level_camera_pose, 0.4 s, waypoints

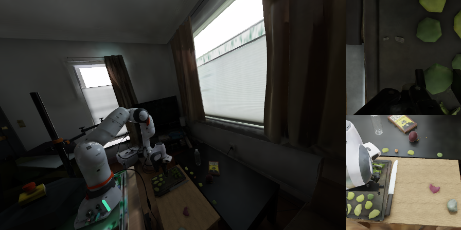R -213 773 801, -3 100 -2, -44 1 90, 29. Camera 885, -4 22 97, 98 18 0
R447693450497600498456501590029

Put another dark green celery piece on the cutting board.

R447707450500600499458501591000
